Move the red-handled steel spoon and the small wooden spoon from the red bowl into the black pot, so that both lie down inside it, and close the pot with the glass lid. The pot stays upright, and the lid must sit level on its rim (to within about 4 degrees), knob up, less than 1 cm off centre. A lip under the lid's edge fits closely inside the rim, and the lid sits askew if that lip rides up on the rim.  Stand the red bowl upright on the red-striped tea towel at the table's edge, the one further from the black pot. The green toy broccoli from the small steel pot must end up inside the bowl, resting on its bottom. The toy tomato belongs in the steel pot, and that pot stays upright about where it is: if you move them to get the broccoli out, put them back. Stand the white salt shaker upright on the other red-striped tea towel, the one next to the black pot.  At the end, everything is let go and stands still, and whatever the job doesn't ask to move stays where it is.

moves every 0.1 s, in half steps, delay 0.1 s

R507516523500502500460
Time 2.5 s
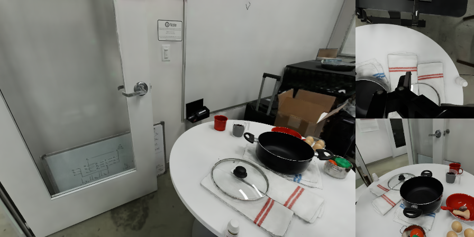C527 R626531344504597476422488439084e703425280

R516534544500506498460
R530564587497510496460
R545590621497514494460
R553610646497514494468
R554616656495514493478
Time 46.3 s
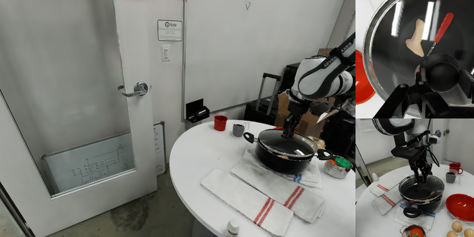C527 R632611427501600498420500440046e662463351

R491526507
R491528505
R492528503
R490524503
R493522505
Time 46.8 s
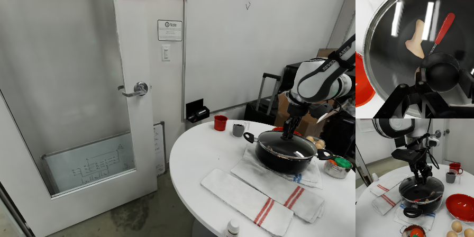C527 R632613426501600499420500440046e662465352

R493520505
R493518505
R493518505
R493518505
R495518505
R495514505
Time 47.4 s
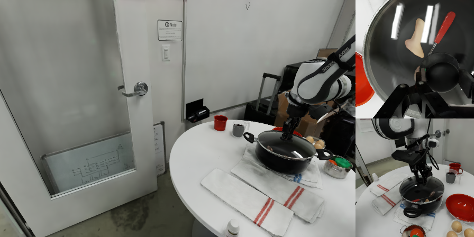C527 R632614426501600499420500440046e662466352

R495508505
R495504505
R495504505
R495504505
R497504505
R497504505
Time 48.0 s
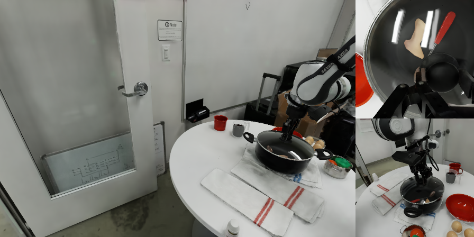C527 R632615427501600500420500440046e661466352

R498504502
R498504502
R498504500
R498504500
R500504500
R500504500
R500504500500502500524
R500504500500502500524
R500504500500502500524
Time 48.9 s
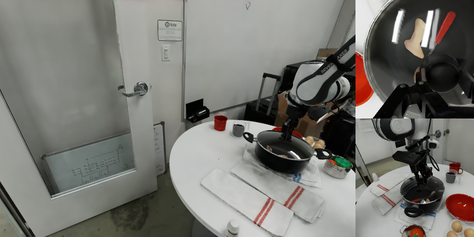C527 R631615427500600500420500440049e661467352

R501504494498500500518
R505502489498500500509
R505498489
R503496492
R503496492
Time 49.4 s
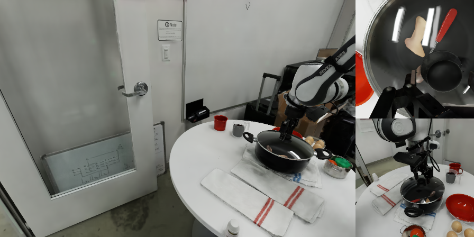C527 R631616428500600500419500441070e661468353

R503496492
R503496492
R503494492
R503494494
R501464496
R501434496
R508384501
R516346500
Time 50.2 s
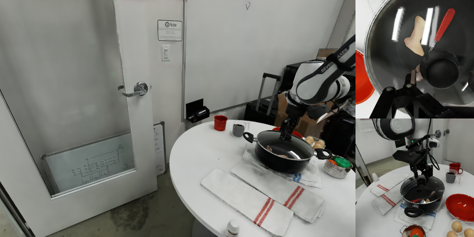C527 R631612428499600501419500441070e662465352

R533372502500528498464
R547410504502554498464
R560468508502578500467
R562508511502590500477
R559530520504594501486
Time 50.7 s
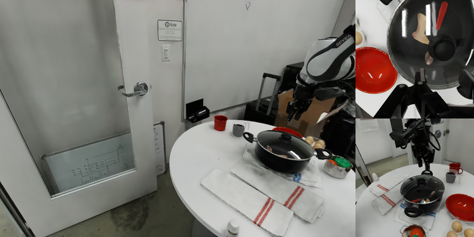C527 R636594431497600503407499464043e666454345

R557536532508596503500
R556540539508598503500
R556540543509598505500
R557542549509598505500
R558544552509596507500
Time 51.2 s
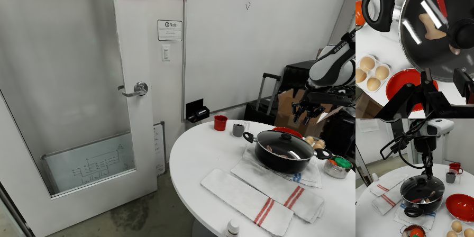C527 R648599435496600508403494526034e665456347

R554546555509596507500
R550548558509596509500
R544552556510596511500
R538554557510596513500
R534556554508594513500
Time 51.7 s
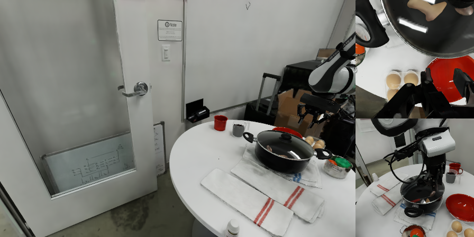C527 R660606441495599514438486577034e664462351

R530558552508592515500
R528576555507564509500
R526594557505538505500
R515596552504518501500
R505590548504510501500
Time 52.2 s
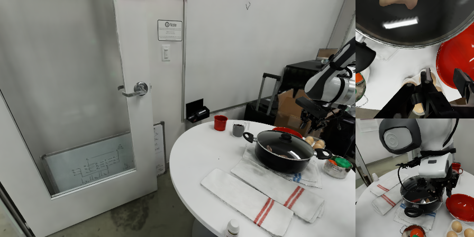C527 R667617445496598519478481596034e663471356

R493564539504504501500
R487538534
R482518531
R484508527
R485506522
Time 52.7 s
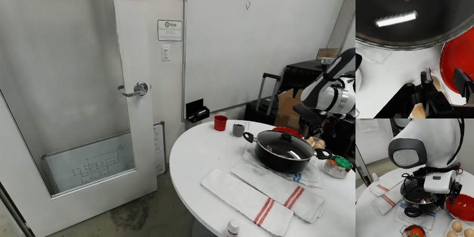C527 R669626448497598519480480596034e664480360

R488508516
R495510509
R499508504
R500506502
R500500500
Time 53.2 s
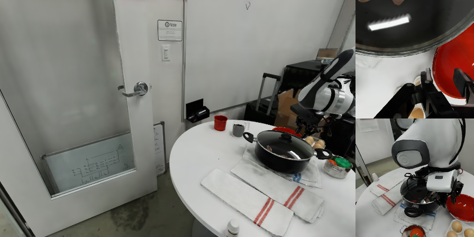C527 R667627451496598521480479596034e663482361

hold
R502496498
R502496498
R501496496
R499496496
R499496496
R499496496
R499496496
R499496496
R499496496
R499496496
R499496496
R499498496
R501498496
R501500494
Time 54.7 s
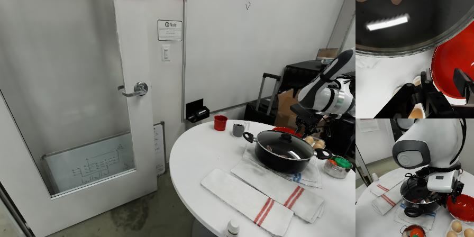C527 R667627451496598521481479596034e663483361

R501500494
R501500496
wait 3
R500520502
R503542506
R503560510
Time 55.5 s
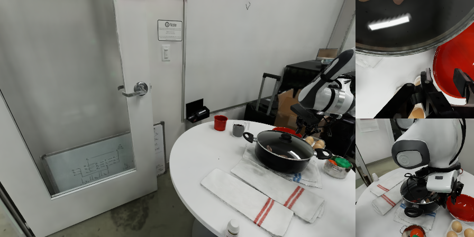C527 R667627451496598520481479596034e664483361

R504576516
R503578524
R502574528
R500556530
R500540528
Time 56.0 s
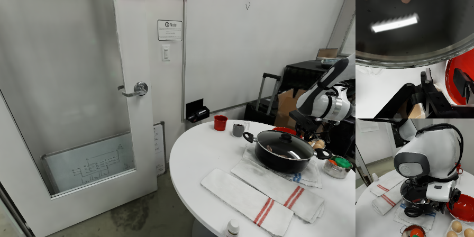C527 R668636449496598518480482596034e664489363

R500526528
R500518526
R499516524
R501518522
R502518518
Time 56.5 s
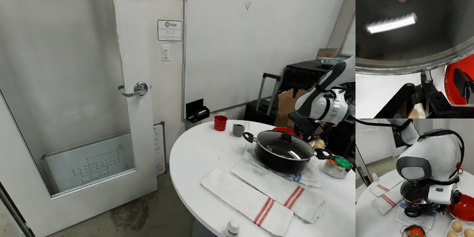C527 R667638451496598519480481596034e664492363

R502514512
R501508508
R499502504
hold
R498496500
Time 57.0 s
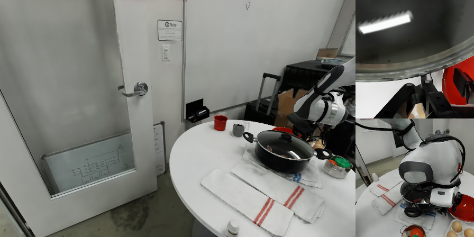C527 R668641453496598520481479596034e665495364

R500496498
R501496496
R501496496
R501496496
R501496496
R501496496
R501496496
R501496496
R501496496
R501496496
R501496496
R501496496
R501498496
R499498496
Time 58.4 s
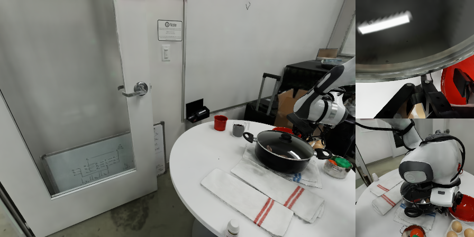C527 R667640453496598521481479596034e665495364

hold
hold
hold
hold
hold
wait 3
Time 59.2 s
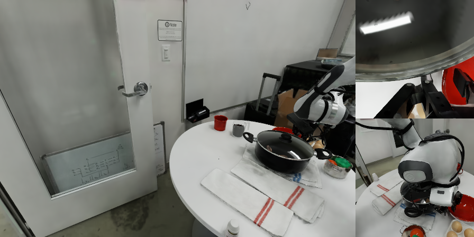C527 R667640452496598520480479596034e665494364

R502500502500502500466
R502500502500502500466
R502500502500502500469
R502500502500502500478
R502500502500502500488
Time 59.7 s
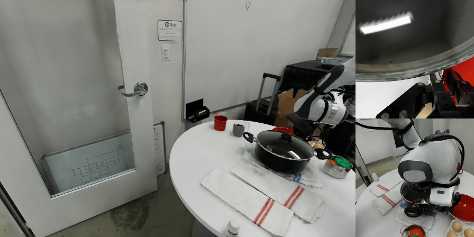C527 R667640452496598520480479596009e665494364

R502502500498502500494
R502504498498502500494
R502506498498502500494
R502506498
R502506498
R502506498
R502506498
R502476498500500500494
R500448498504500501494
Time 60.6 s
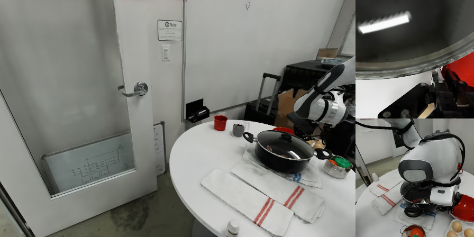C527 R667639453496598521481479596005e665493364

R499392496508500503495
R497344496515500504495
R495306491519498503500
R490282487521496505500
R465290465519484503500
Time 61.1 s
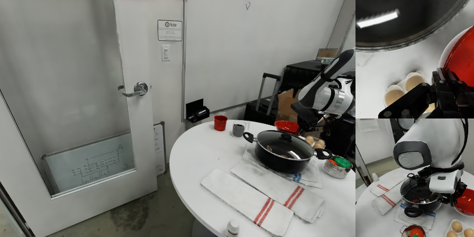C527 R668622455495596527483473595003e665480360

R446308443516474500497
R416356417505448493497
R393400400496426488497
R373442385492410485497
R364468380490404485497
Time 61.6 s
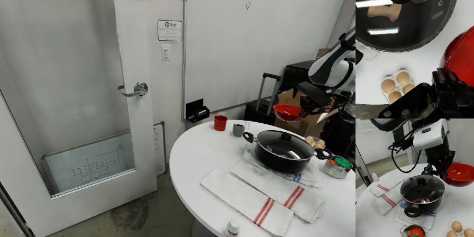C527 R654596445489595528462470588003e665457348

R358480381490400489497
R352484383491398495497
R351482388494398499497
R352480392494396503497
R352478395497396506497
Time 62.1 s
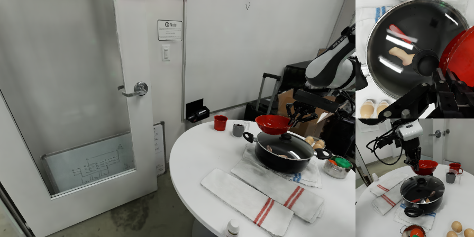C527 R627597422483598511418480553003e661452340

R350478396497396510497
R349478400500398516497
R349480404502400518497
R355492415503400524497
R360508425504400526497
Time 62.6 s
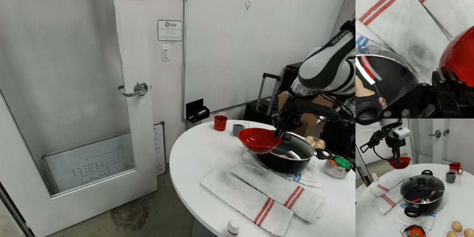C527 R599597397476597493403475498003e659451338

R379542446506416525497
R394572464505432523497
R422608489505456520497
R439632509506474515497
R455644526508486513497
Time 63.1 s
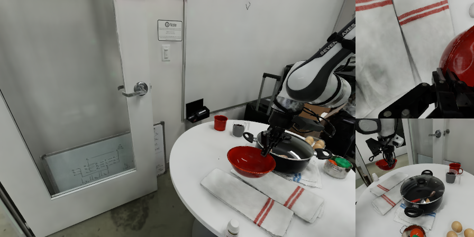C527 R582608381472594479416466459003e656460344

R463648536510492511497
R465626539510494511497
R463604541510496511497
R461574542512496510497
R461554542512496510497
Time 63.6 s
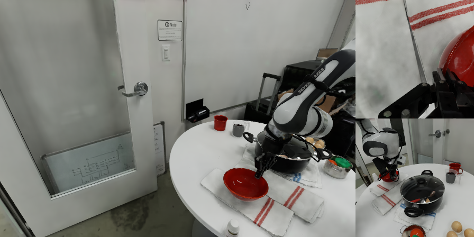C527 R582634380473593477417465457003e651480353

R463526539512496510497
R465508537512496510497
R468500533512496510497
R474500530509496509497
R476500530509496509497
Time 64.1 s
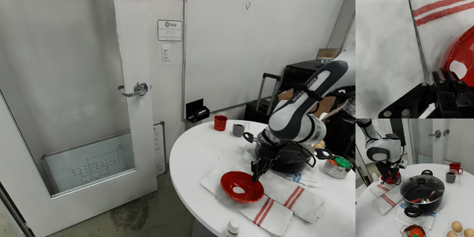C527 R580639382471593478417464456003e650486354

R476498530509496509497
R479498525509496507497
R486498516505498505497
R493496509
R499496504
